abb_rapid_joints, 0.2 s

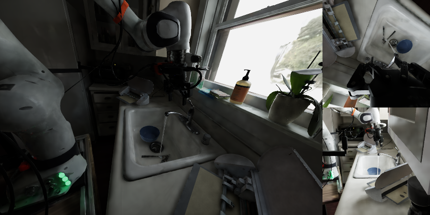R joints -4 -21 -8 -140 -7 129 -16, 462 -107 266, 15 -8 -99, -17 98 -10, 77. Camera 120 -421 441, 56 71 -42, 81 -58 11
MoveAbsJ [-3.6,-20.6,-7.9,-139.6,-7.5,128.8,-16.5], vmax, fine, tool0;
g_MoveTo 77.0;

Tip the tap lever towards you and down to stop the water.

MoveAbsJ [-2.1,-14.9,-5.6,-137.5,-4.5,139.3,-8.2], vmax, fine, tool0;
g_MoveTo 49.1;
